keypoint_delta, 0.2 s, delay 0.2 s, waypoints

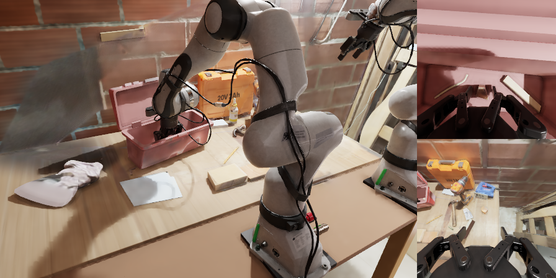R 580 249 1171, -23 87 42, 89 1 46, 90. L -179 609 1064, -10 99 12, 72 -1 70, 57. Camera 633, 0 48 88, 100 0 0

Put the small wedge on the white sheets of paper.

R500500500 L500500499470500471530499530
